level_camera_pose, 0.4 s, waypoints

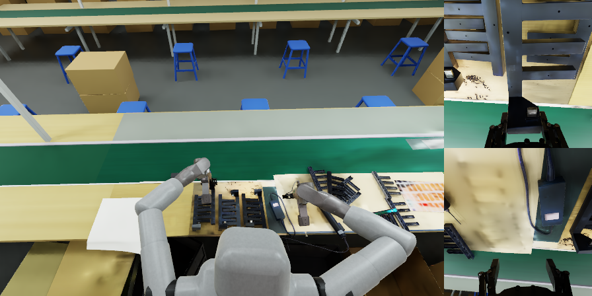R 357 1055 580, 8 90 44, -100 9 -1, 70. L -88 1104 686, 8 97 23, -100 9 -3, 46. Camera 1217, -1 75 66, 100 2 0
R589764395508590544400509499070 L478776421508597523400509497046

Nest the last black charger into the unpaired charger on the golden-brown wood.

L478783418508597523400509497027
